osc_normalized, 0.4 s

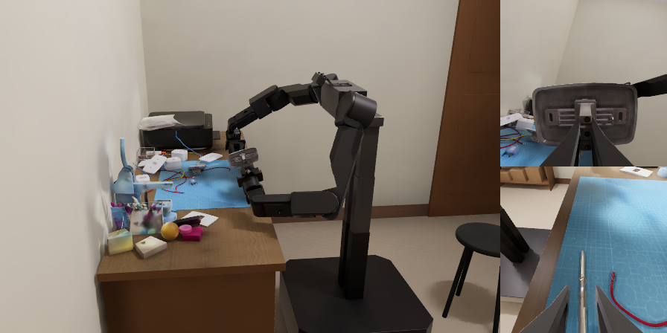R 401 -387 62, -7 87 -48, 100 8 1, 26. L 405 65 192, 18 -81 56, -97 -4 24, 10. Camera 561 1784 803, -10 -93 -34, -99 10 0

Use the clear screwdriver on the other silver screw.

[0.002, 0.006, -0.005, 0.000, 0.000, 0.000, 0.45, 0.004, 0.002, -0.006, 0.000, 0.000, 0.000, 1.00]
